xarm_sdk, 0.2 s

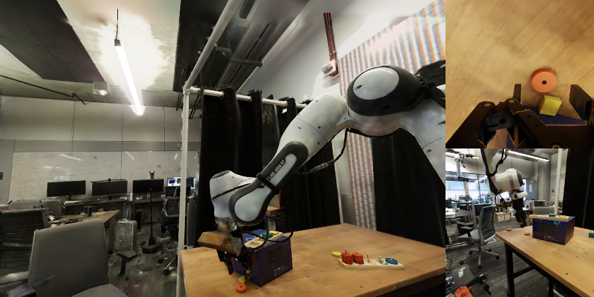R 532 211 62, 12 -19 -97, 85 52 0, 53. Camera -57 508 389, 90 -40 15, -40 -92 -5
arm.set_servo_cartesian([532.3, 211.5, 62.3, 179.7, 13.0, 121.3])
arm.set_gripper_position(546)

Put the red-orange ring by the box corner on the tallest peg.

arm.set_servo_cartesian([540.4, 208.1, 58.3, 180.3, 15.9, 119.3])
arm.set_gripper_position(556)
